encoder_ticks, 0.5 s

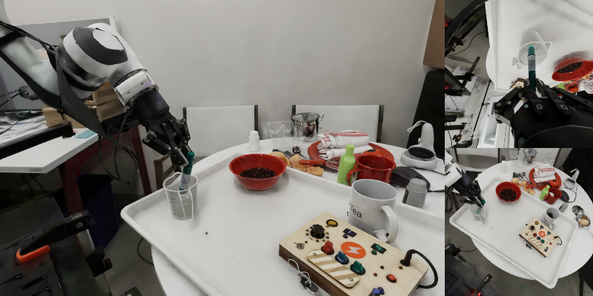R joints 92 46 -55 -139 5 153 107, 445 122 156, 21 -57 -80, 94 34 0, 21. Camera 166 -343 403, 59 71 -39, 75 -66 -7
3092,2576,1420,466,2104,3791,3269,21

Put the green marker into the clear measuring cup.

3053,2598,1471,477,2124,3823,3271,0
